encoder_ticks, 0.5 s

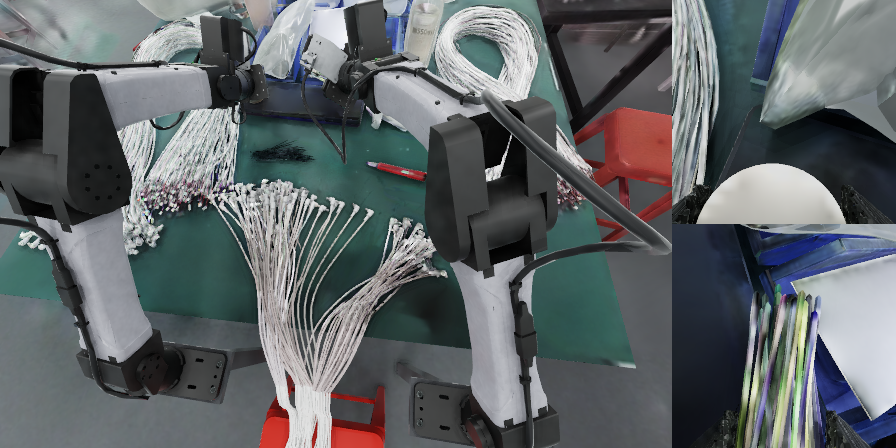R joints 24 142 118 -11 -12 -49, 603 41 96, 66 50 -57, 75 -38 54, 35. L joints -5 133 98 -5 -15 -12, 618 245 60, 76 18 -63, 23 -97 0, 51. Camera 86 -56 522, 38 10 -92, 12 -99 -6
2316,3663,3393,1919,1914,1492,35,1988,3559,3160,1991,1879,1910,51

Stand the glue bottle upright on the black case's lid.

2316,3663,3393,1919,1914,1492,0,1987,3534,3154,1980,1878,1909,74
